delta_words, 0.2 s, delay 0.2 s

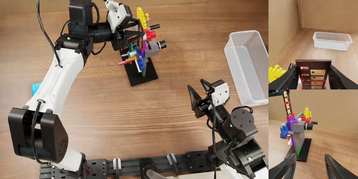R 195 651 273, -41 14 90, 91 1 42, 45. L 9 568 432, 92 23 31, 31 2 -95, 43. Camera 891, -1 93 37, 100 1 0

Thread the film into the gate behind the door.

R right 0 open 1 L left 5 down 36 tipnear 7 ccw 2 tipleft 1 close 3
